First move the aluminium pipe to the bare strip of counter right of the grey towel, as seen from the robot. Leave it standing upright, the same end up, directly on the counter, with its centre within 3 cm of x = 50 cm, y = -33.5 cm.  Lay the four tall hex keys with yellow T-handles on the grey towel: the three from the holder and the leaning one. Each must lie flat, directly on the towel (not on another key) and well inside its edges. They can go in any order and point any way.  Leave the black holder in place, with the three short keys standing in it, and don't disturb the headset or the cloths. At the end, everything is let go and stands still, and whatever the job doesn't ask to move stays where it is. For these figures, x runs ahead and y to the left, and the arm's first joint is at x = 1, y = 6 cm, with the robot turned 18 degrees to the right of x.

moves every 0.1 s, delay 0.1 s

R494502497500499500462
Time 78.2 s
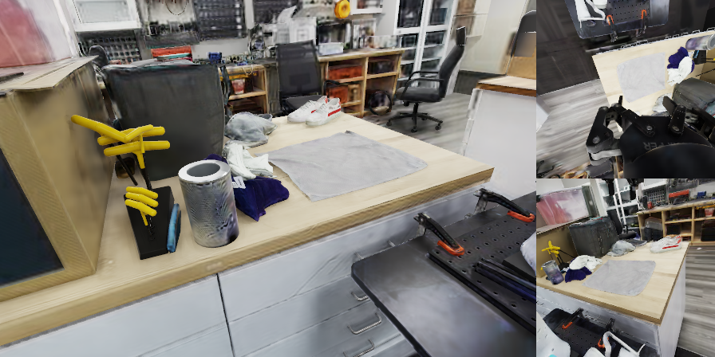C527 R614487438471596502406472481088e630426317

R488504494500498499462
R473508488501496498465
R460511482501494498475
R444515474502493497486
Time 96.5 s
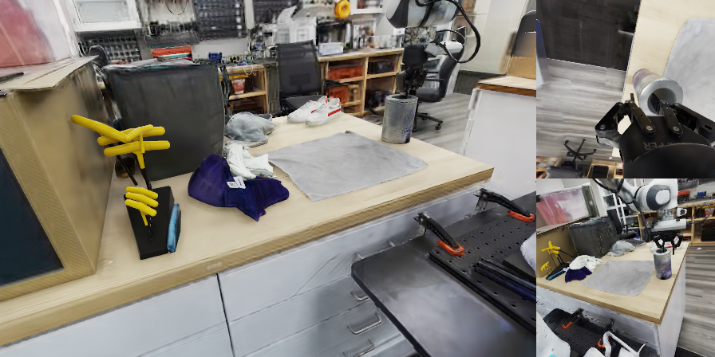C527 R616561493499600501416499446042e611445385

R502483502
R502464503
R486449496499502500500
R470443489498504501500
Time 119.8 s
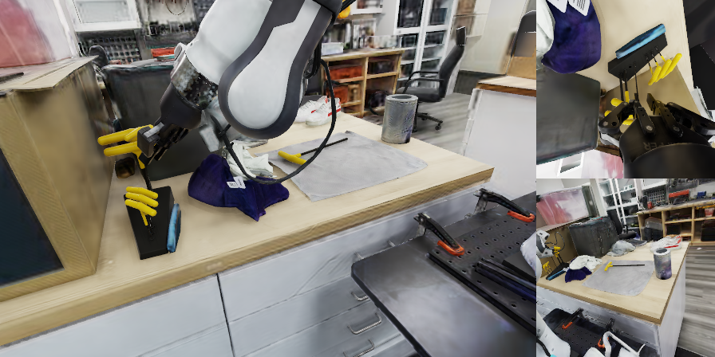C527 R438553374432571517467492406026e564445343

R485511510502500502500
R489509509502500502500
R491508509
R492508508
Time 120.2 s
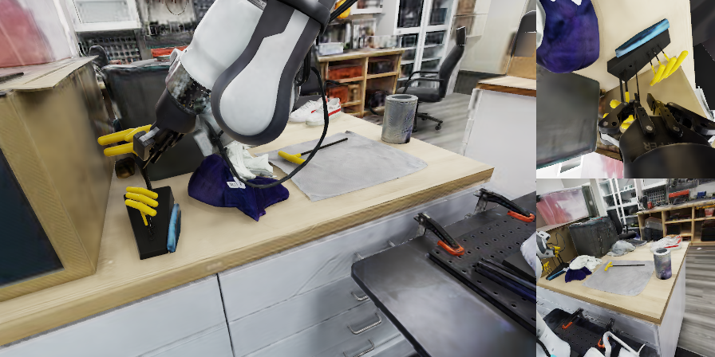C527 R435554375432571518467492406026e561447343

R492508508
R493508507
R494506505
R496503504
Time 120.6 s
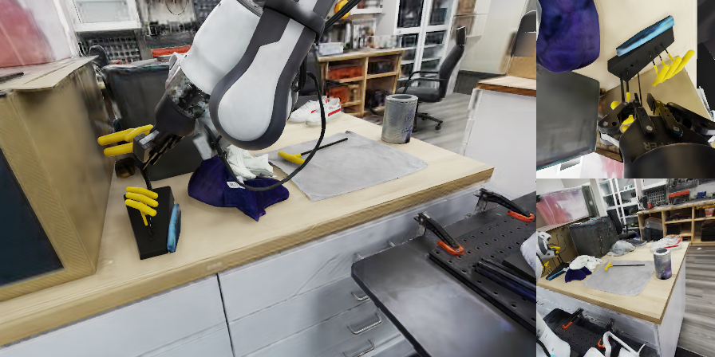C527 R434556376431570518468493406026e560449344

R498500502
R500498500
R502497499
R502498499
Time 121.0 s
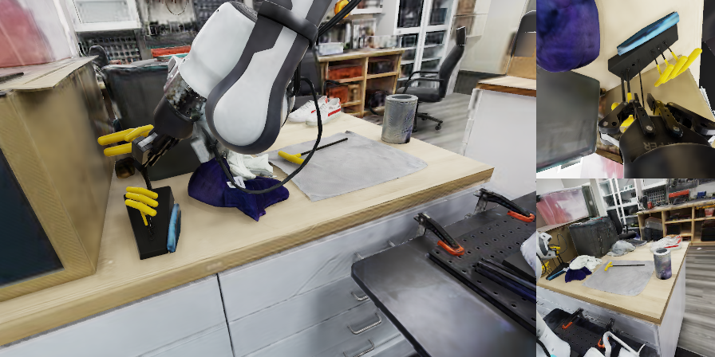C527 R433556377430569519468493406026e559450344

R502498499
R502498499
R502498499
R502498499
R502498499
R503498499
R503499499
R503500500
R503501500
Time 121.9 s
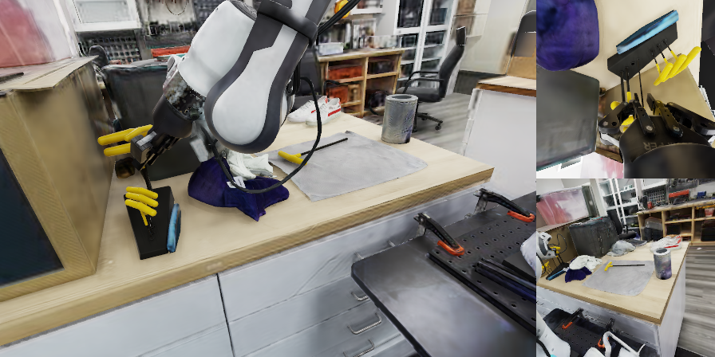C527 R432556377430569519468493406026e559450344

R503501500
R503501500
R503501499
R502500499
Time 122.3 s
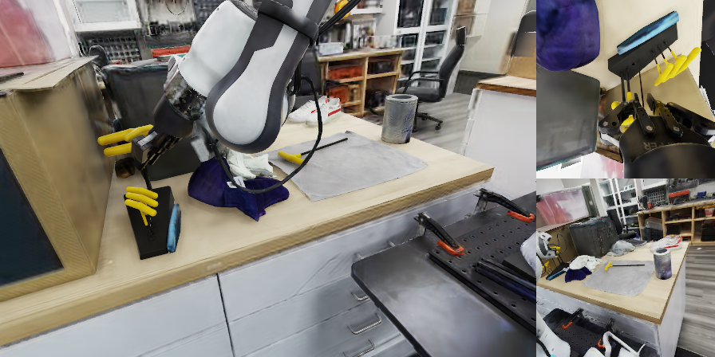C527 R433556377430569519468493406026e559450344

hold
hold
hold
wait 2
R500502500500500500474
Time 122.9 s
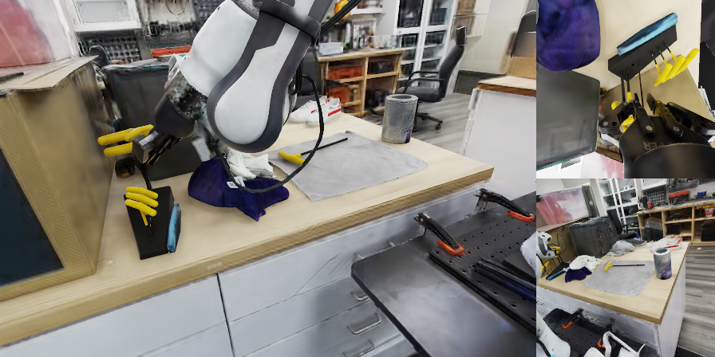C527 R433556377431569519468493406026e559449344

R501504501500500500474
R501504501500500500477
R500503501500500500487
R499502501
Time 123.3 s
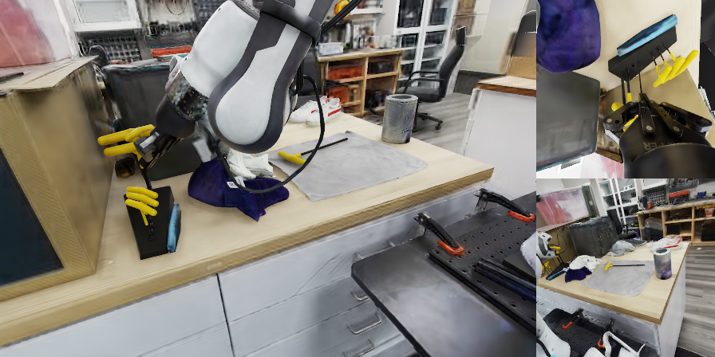C527 R434556377431570519468493406004e559449344

R499502501
R499495501
R499489501
R500478501
R500467501
R500460501
R501461500
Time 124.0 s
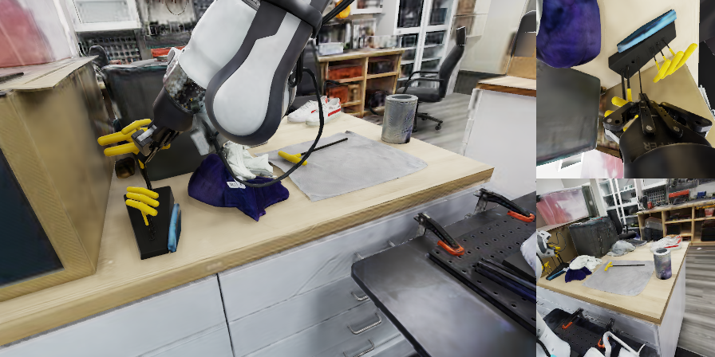C527 R433552377431569519468493406004e561447343

R502470500
R503480500
R503490500
R503497500
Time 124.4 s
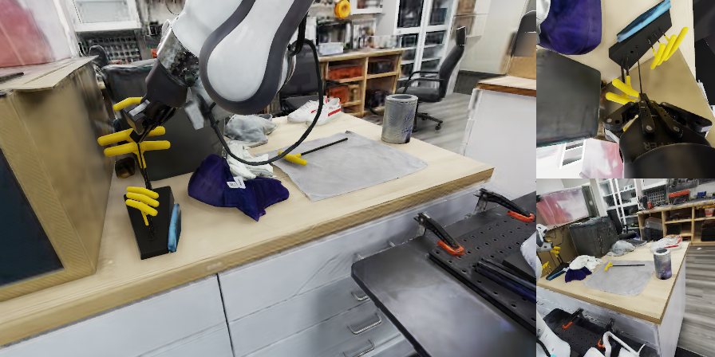C527 R433542377430569519467493406004e566443342

hold
hold
hold
hold
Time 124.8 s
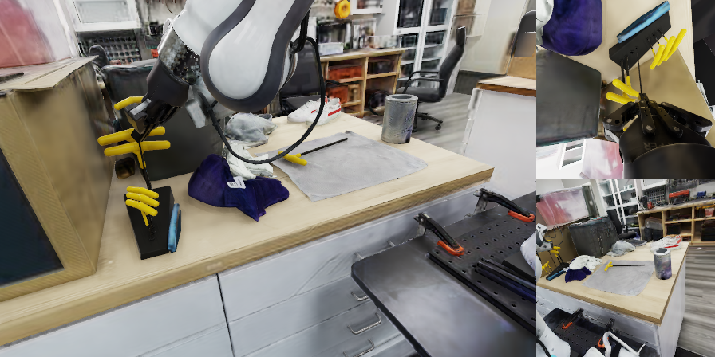C527 R434542377431570519467493406004e566443342

hold
hold
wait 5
R505496502498502500496
R510492504496503500496
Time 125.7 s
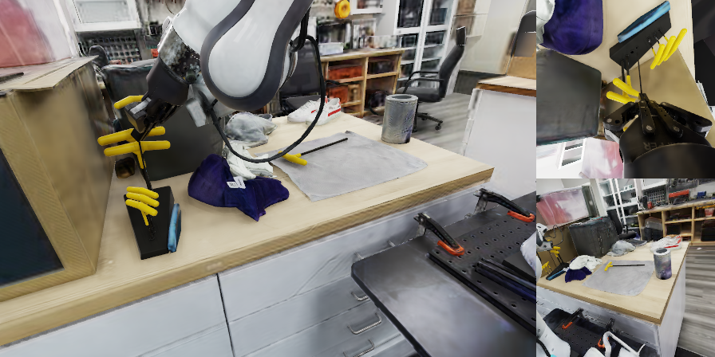C527 R434542377431570519468493406004e567442342

R524484508492506498496
R535478512488508496496
R553474521484510490496
R566472528482512485496
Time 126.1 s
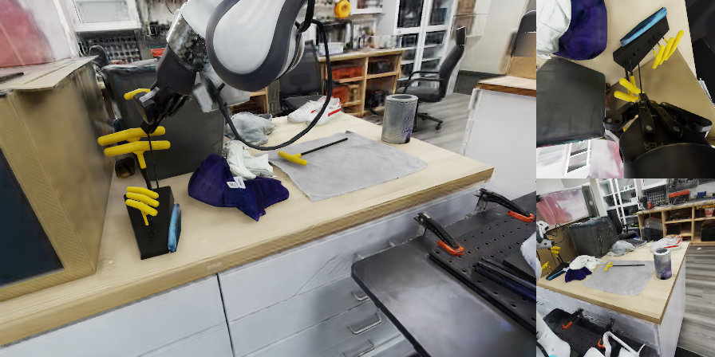C527 R438539380433572518464489407004e571440345

R576474535482512480496
R579477537483511478496
R579484537483510477496
R577489537484510477496
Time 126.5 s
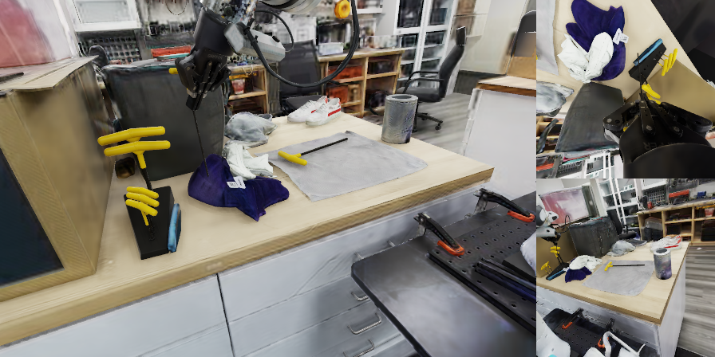C527 R462531393453588509448480417004e589431346

R572495541485510478496
R568499545485509479496
R565505549486508479496
R564510552487507479496
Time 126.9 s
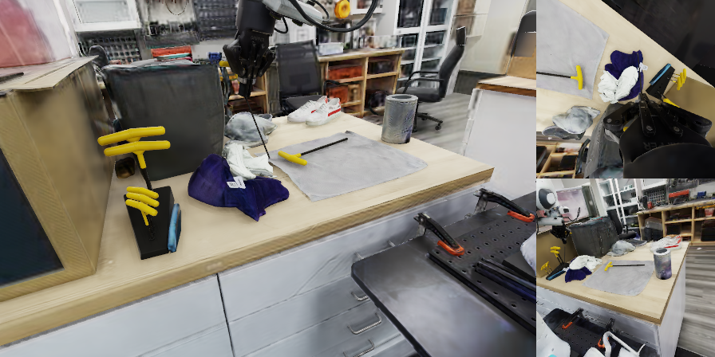C527 R488530403477597496436482425004e596428345

R562517555489506480496
R559523558490505480496
R557530559491504480496
R556534560492503480496
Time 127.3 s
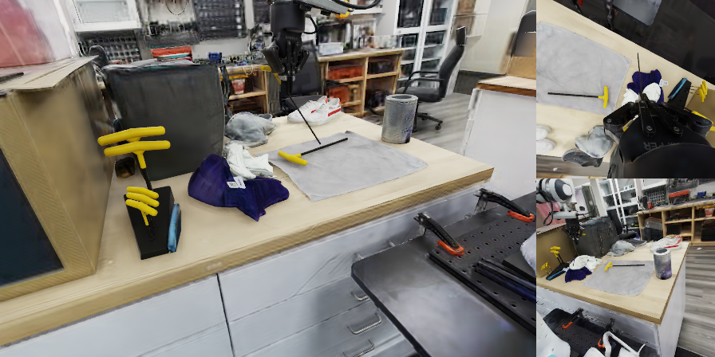C527 R511533416497599483429486431004e596430351

R555537561492503480496
R555538562493502480496
R556538563493502480496
R557539563493502480496
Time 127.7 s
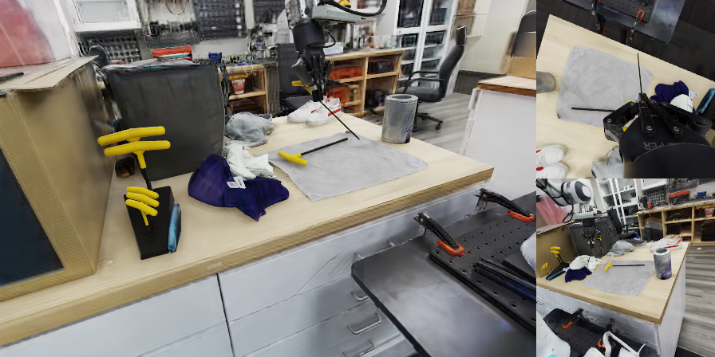C527 R531541430516595473426494434004e593435363

R557539564493502480496
R558539564493501480496
R558540565493501480496
R559541565493501480496
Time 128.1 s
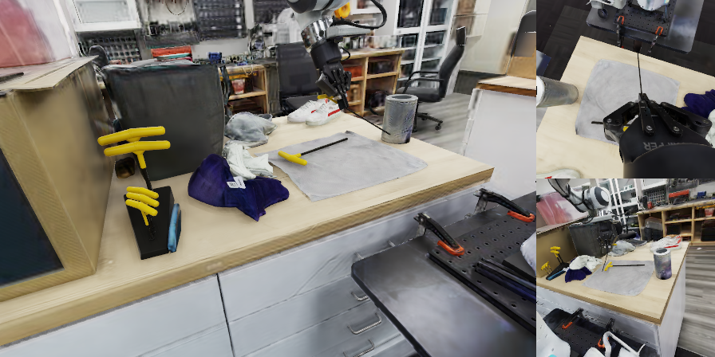C527 R551550444533587464424501435004e588445376

R555548562494501481496
R551555560495501481496
R538562550497500484496
R528567542498500487496
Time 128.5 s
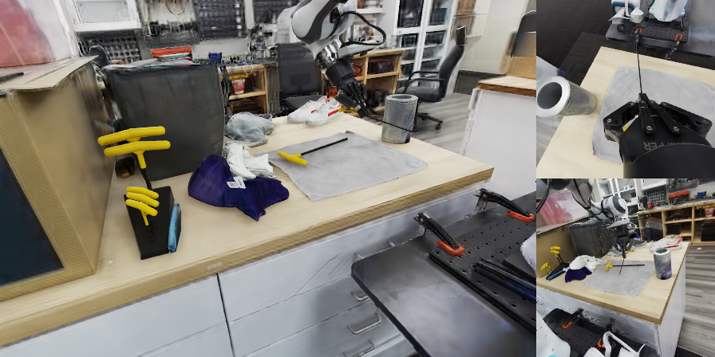C527 R570561457546577455424508435004e585459390

R515564532500499491496
R508558525501499493496
R504545521503499495496
R502535519504499496496
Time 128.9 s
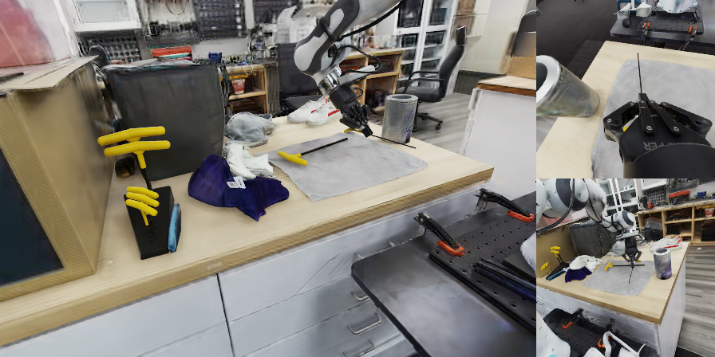C527 R575578462550572452424510435004e582475398

R501527518504499496496
R501523518505499497496
R501518517505499497496
R502516515505499497496
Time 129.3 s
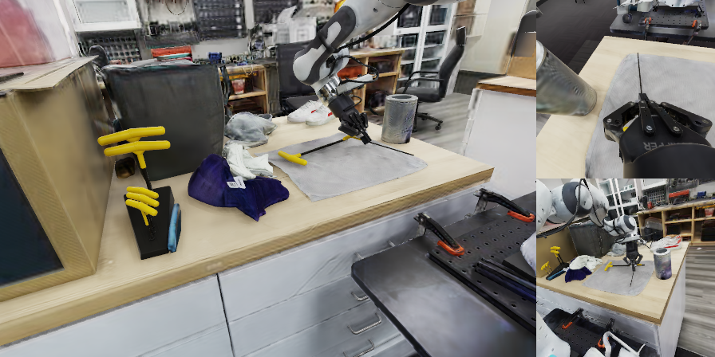C527 R575583462551571451425510435004e582480400

R502514515505499497496
R502513515505499497496
R502513515505499497496
R503513514505499497496
R502513512504500497496
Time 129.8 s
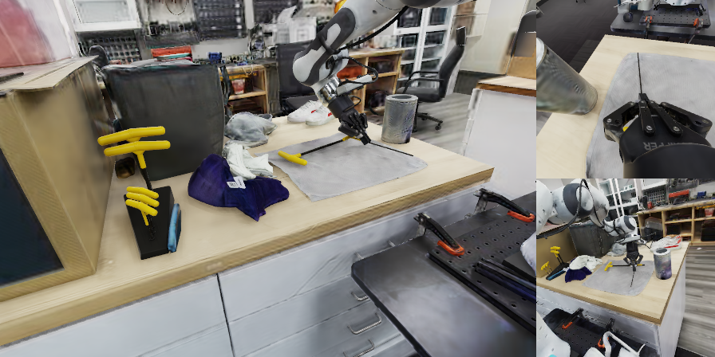C527 R575584463551571452425510435004e581481400

R501510509503500498496
R499506505503501498496
R499501503
R499498501
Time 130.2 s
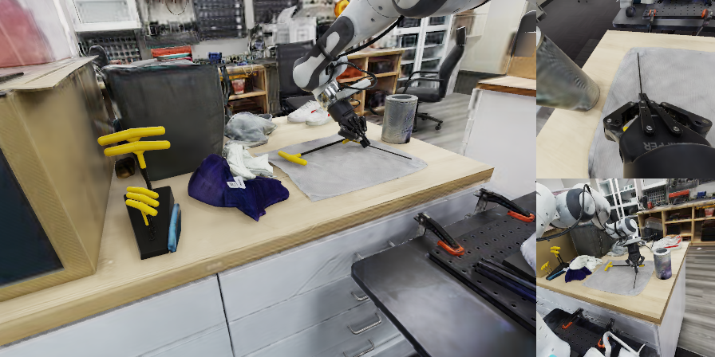C527 R576588466553571454426513435004e581484401

R499497499
R500497498
R500498497
R501498497
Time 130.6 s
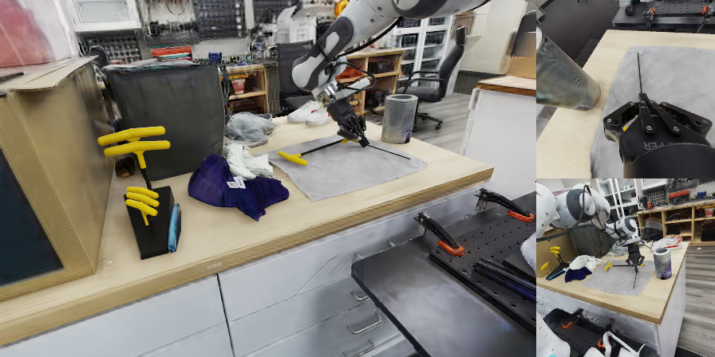C527 R576588467553572455425515435004e581485401

R501498497
R501498497
R501498497
R501498497
R501498497499500500539
R501498497499500500539
R500498498499500500538
R500498498499500500528
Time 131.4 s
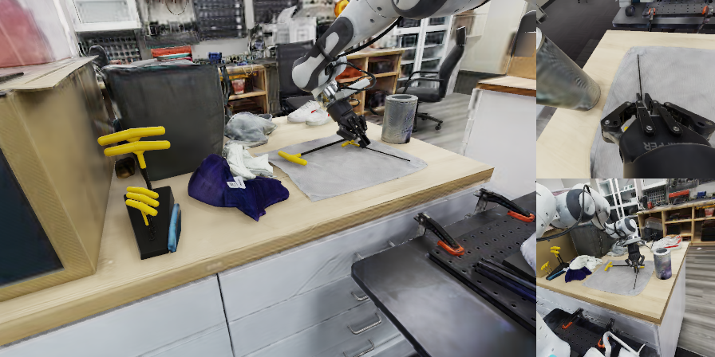C527 R576588467553572455425515435020e581484401

R499491499499500500518
R498484500499500500508
R495467502
R492453504
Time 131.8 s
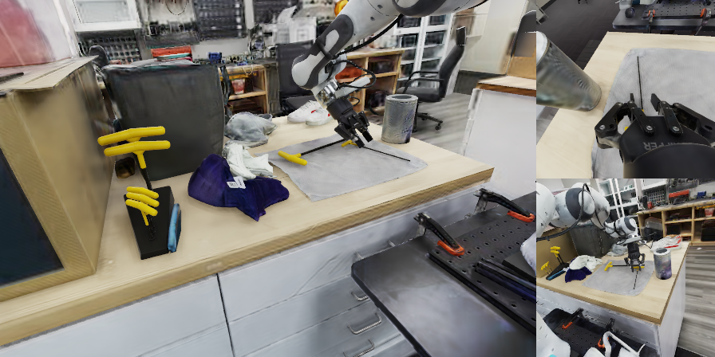C527 R576585467553571455425515436043e581483400

R476444494504500503500
R461441485508500505500
R446451466512501508500
R435462451516502510500
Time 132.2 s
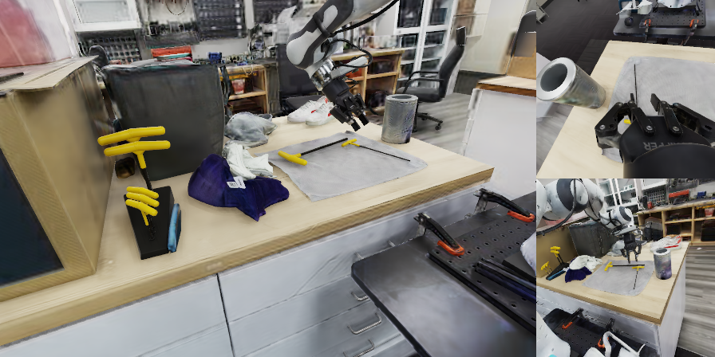C527 R569569466552574458425517436043e580473396

R431472442518503511500
R433476437518504511500
R435478436519504512500
R437478438519504512500
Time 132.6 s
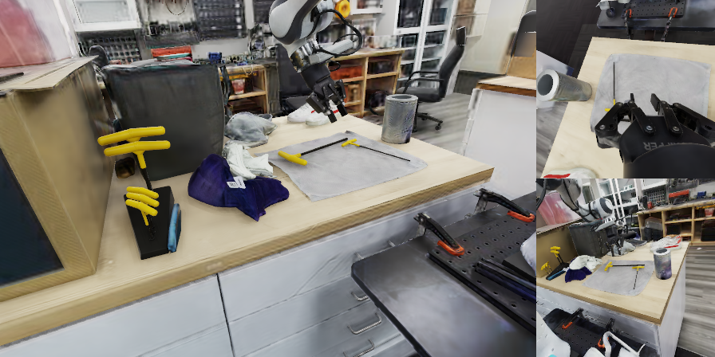C527 R546559452545585473423522441043e579454381

R437479439519504513500
R436479441520504514500
R435481442520504515500
R435481443520504515500
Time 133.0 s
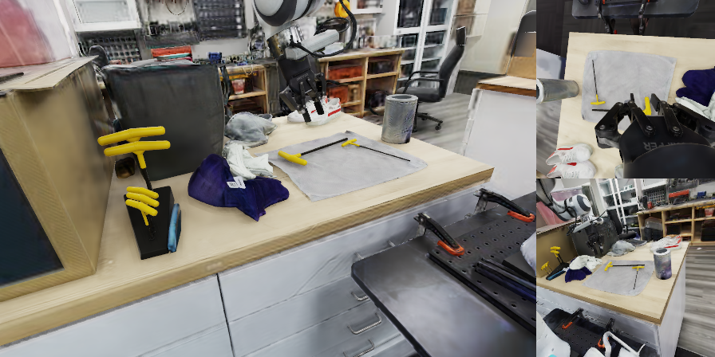C527 R525553434534594490418524447043e581441365

R435483445521503515500
R435483447521502515500
R435485448522501516500
R434486448522501516500
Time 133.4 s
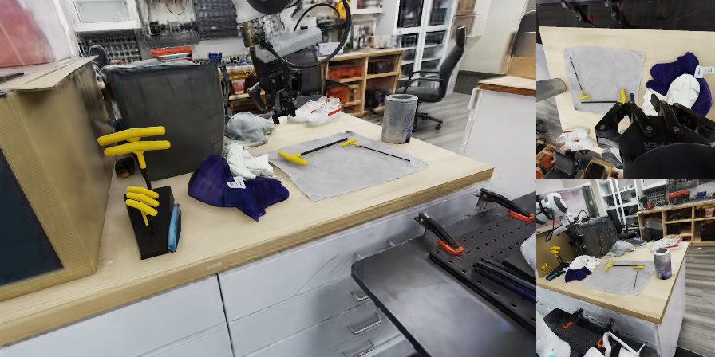C527 R504548416520598509414522454043e584434353

R433488448522501517500
R431489448521501518500
R429491448521500518500
R428492448521500519500
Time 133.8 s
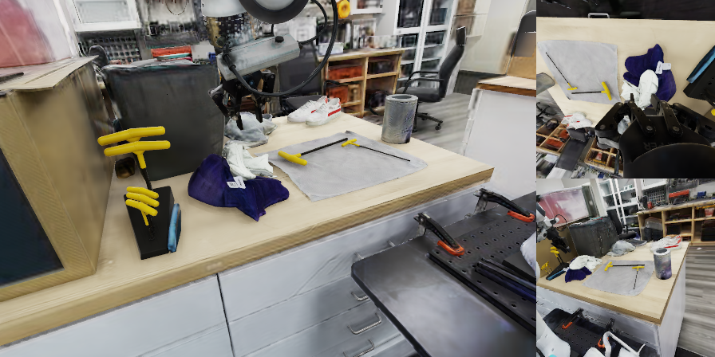C527 R487545400506595529411518458043e585432346

R427495447521499519500
R424499446521499520500
R420503447521498520500
R416505448521498521500
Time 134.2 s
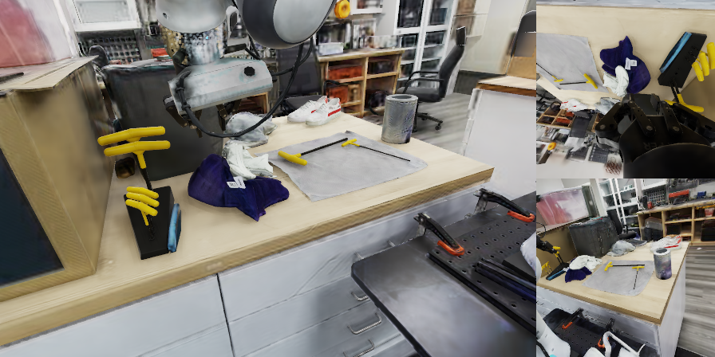C527 R466542380486583554409510460043e580434339

R415514464519499519500
R416523480518500517500
R427533508513501512500
R437540528509501508500
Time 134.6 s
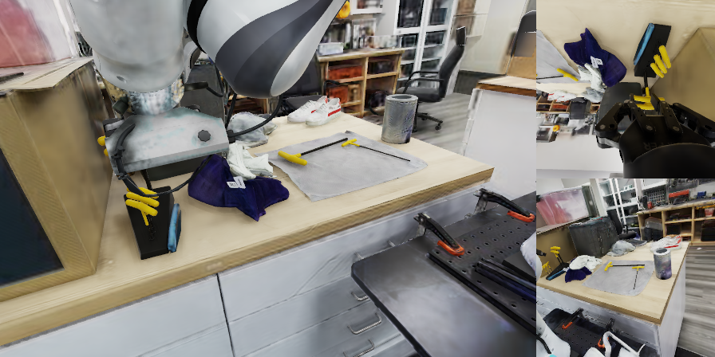C527 R447545366470568567409501458043e568440334

R450539539505501504500
R459534539503501503500
R463530533
R466527528
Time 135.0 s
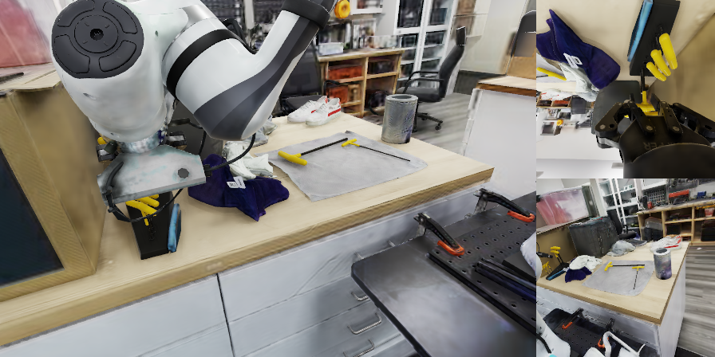C527 R437555376469562572408500461043e557451335

R469526526
R470526525
R473523520
R476520516
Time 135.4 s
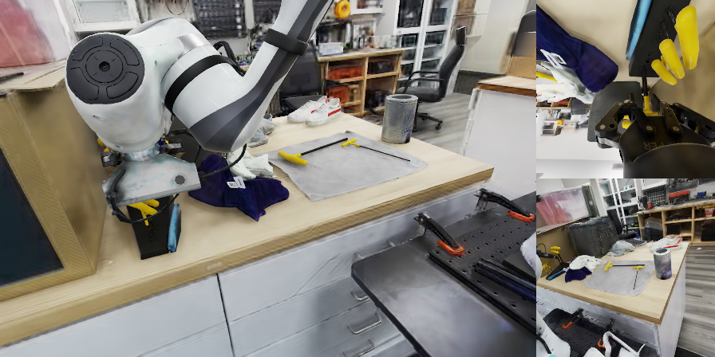C527 R433561384469562572408500461043e552456337

R479514510
R481510505
R483508503
R485507503
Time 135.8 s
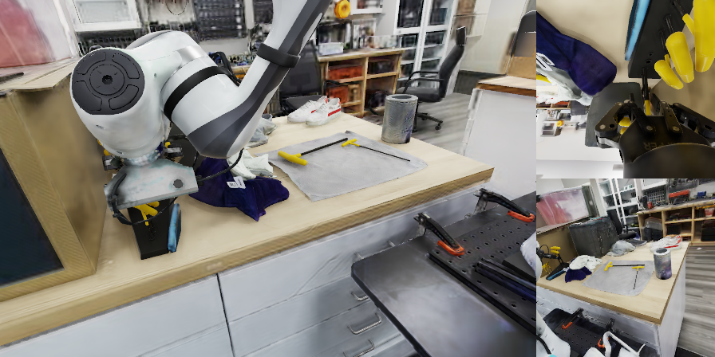C527 R431564386469562572408499461043e550459339

R486507502
R486507502
R488507503
R491505503
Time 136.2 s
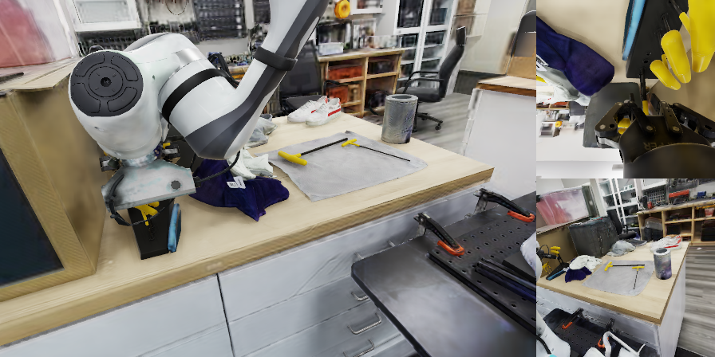C527 R429564386468562572408499461043e549460339

R494503502
R497500500
R499499499
R501498498
